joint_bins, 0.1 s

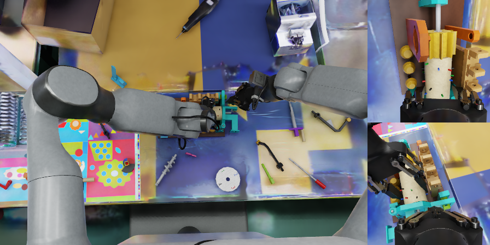R joints 36 52 -118 85 74 -4 -22, 492 -140 81, 11 46 -88, 97 -25 -1, 0. L joints 156 81 -75 -89 111 -28 11, 459 -92 68, 33 -31 -89, 94 0 34, 58. Camera 136 23 1135, 26 -1 -96, -3 -100 0

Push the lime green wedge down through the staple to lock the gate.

135 119 125 139 127 126 133 83 125 126 127 123 127 126 129 185
